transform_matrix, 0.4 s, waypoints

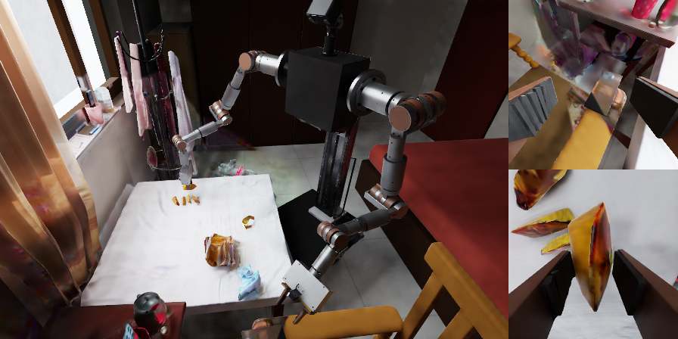R 554 -526 74, -2 2 -100, -61 -80 0, 37. L 665 458 218, 74 0 -67, 0 -100 0, 72. Base. Camera 1050 777 1111, -50 -66 -56, -80 61 0
right matrix: 0.795 -0.606 -0.019 0.554 -0.606 -0.795 0.018 -0.526 -0.027 -0.003 -1.000 0.074; gripper: 0.037
left matrix: 0.673 -0.002 0.739 0.665 -0.003 -1.000 -0.001 0.458 0.739 -0.001 -0.673 0.218; gripper: 0.072
base: 0.000 0.000 0.000

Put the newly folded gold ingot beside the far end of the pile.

right matrix: 0.844 -0.536 0.001 0.576 -0.536 -0.844 0.006 -0.593 -0.002 -0.006 -1.000 0.084; gripper: 0.034
left matrix: 0.672 -0.002 0.740 0.666 -0.002 -1.000 -0.001 0.458 0.740 -0.001 -0.672 0.219
